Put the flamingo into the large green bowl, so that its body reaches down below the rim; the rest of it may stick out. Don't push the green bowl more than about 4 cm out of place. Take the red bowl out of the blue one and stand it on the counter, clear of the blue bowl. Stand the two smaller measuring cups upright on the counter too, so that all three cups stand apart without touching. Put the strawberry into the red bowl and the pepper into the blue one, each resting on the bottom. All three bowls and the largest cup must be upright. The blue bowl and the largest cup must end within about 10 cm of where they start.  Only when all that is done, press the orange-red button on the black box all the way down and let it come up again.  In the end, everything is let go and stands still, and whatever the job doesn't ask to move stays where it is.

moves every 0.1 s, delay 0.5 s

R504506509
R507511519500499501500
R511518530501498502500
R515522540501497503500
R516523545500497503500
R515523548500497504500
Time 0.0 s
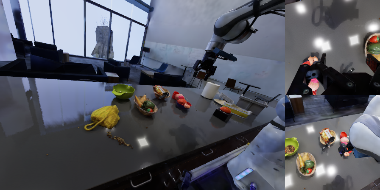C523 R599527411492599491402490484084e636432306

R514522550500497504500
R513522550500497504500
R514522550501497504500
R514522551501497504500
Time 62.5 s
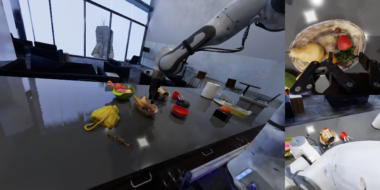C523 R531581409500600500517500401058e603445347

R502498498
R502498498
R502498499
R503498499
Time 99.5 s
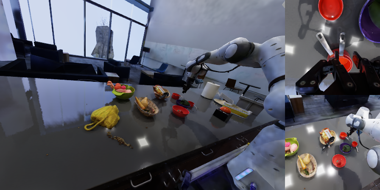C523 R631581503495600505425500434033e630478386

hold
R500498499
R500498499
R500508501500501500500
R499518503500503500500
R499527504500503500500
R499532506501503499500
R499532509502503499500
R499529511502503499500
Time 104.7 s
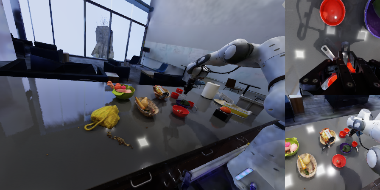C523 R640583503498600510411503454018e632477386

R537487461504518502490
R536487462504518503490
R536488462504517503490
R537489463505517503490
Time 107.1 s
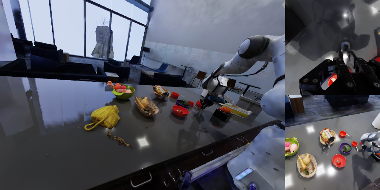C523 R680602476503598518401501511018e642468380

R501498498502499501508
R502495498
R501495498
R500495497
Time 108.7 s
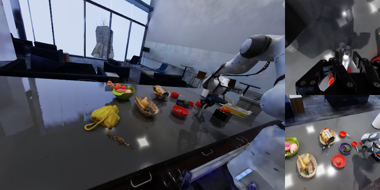C523 R680602475502598520401500510033e643468379

R500479501
R503461499498502500500
R505446495495503500500
R512438487492505501467
R518435482491506501467
R527442477491507501470
R533451475491507501479
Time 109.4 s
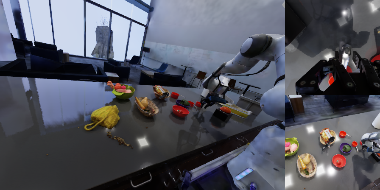C523 R680600476502598521401500510033e643466378

R536465474491507500489
R537476475491507500500
R538485476491506500500
R540490477492506500500
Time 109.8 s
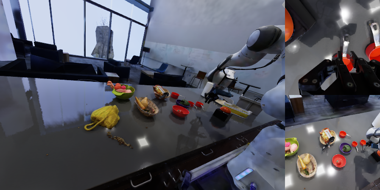C523 R684583475501598517401499513016e642459372

R541493478492506500500
R541495478493505500500
R531496485494503500500
R528497487494502500500
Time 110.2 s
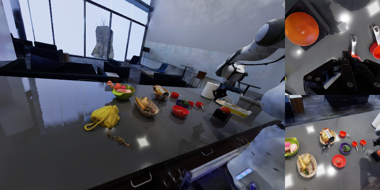C523 R693572467501599512402499519000e643453367

R525498489494501499500
R525499490494501499500
R523499492495501499500
R522500493495501499500
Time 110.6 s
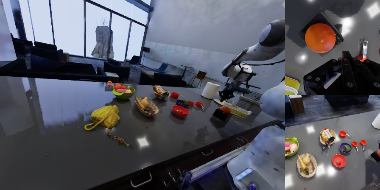C523 R705570459500600507403498525000e647453365

R520501494495500499500
R519501495495500499500
R518502496495500499500
R518502496495500499500
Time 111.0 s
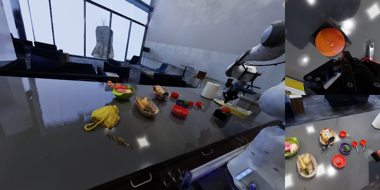C523 R709569456500600505404498527000e648453365

R518502497495500499500
R517502497495500499500
R515502499495500499500
R512502500495500499500
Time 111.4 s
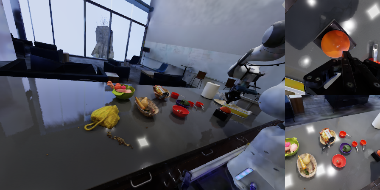C523 R713569454500600505404498528000e649453364

R511502501495499499500
R510502501496499499500
R510502501496499499500
R510501502497500499500
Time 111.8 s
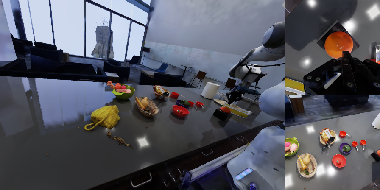C523 R715569453499600504404498529000e650453364

R507500503
R504499503
R501499502
hold
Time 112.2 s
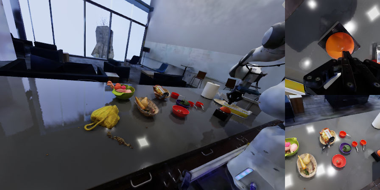C523 R716569452499600502404499528000e651454365

hold
R499499499
R499499499
R499499499
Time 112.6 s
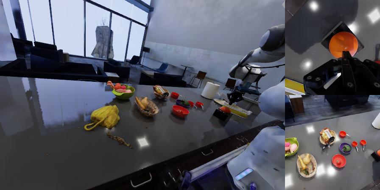C523 R718570453500600500404500528000e652456367

R499499499
R499499499
hold
R499499499
R499499499
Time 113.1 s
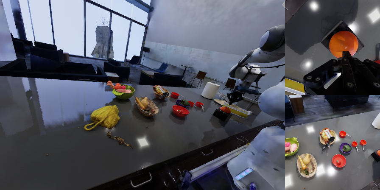C523 R718570453500600500404500528000e652456367

R499499499
R499499499
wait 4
R497507500
R495516500
R495521500
R495525502
R498527504
R501527506
R502522507
R502520508
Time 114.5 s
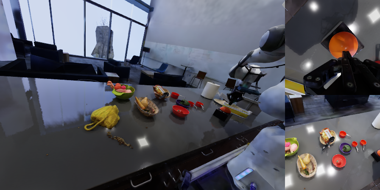C523 R718571452499600499404500528000e652456367

R502518508
R502518508503500499500
R502519508503500499500
R502521508503500499500
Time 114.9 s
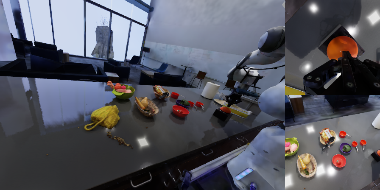C523 R716576451499600497404500528000e652457368

R502523508503501500500
R502522508503501500500
R502522508
R502522508
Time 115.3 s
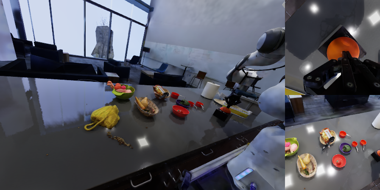C523 R716578451500600497404500528000e652458369

R502522508
R502522508
R502522508
R502522508
R502522508
R502522508
R502513508
R502505508
R502489508
R502474508
R502459507503500500540
R501450505501500500540
R500452502500500500540
R499459501500500500540
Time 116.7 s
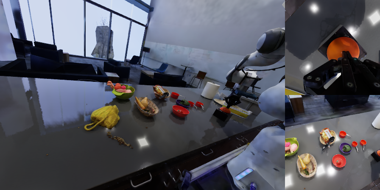C523 R716578451500600497404501528000e652458369

R499476501500500500540
R499490502499500500540
R499499502499500500540
R499503502499500500536
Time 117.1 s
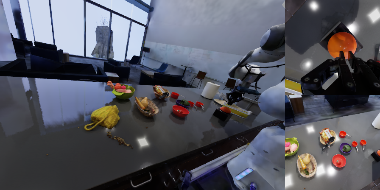C523 R717568453500600500404500528016e651455366

R500503503499500499527
R500503503499500499518
R500503503499500499508
R501503503
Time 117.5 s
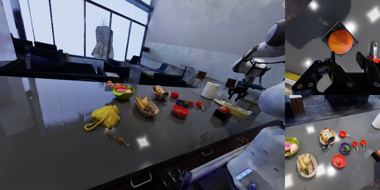C523 R717559452500600501404499528057e650451362

R502503502
R503502502
R503501502
R502500502
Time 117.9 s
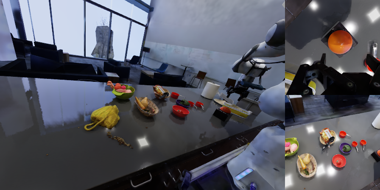C523 R716559452500600500404500528084e650451362

hold
hold
hold
hold
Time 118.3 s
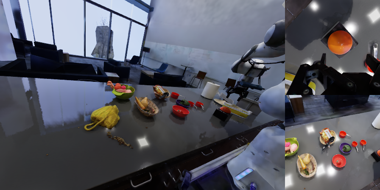C523 R716560453500600500404500528084e650452363

hold
hold
hold
hold
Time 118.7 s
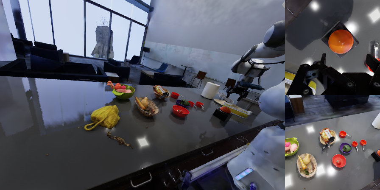C523 R717560453501600500404501528084e650452363

hold
hold
hold
hold
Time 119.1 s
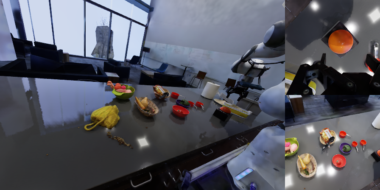C523 R717560453501600500404501528084e650452363

hold
hold
hold
hold
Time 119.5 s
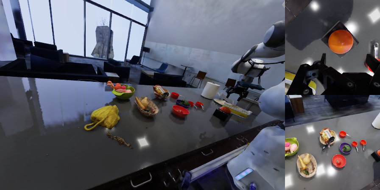C523 R717560453501600500404501528084e650452363

done
